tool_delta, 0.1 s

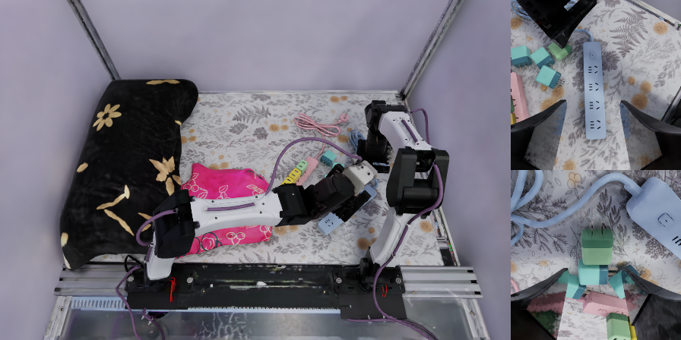R 328 877 535, 16 99 -5, -25 0 -97, 61. L 235 755 366, 73 46 51, 57 1 -82, 61. Camera 952, -2 86 51, 100 2 0

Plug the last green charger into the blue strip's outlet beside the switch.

R498505540499501501501 L500500500500500500501
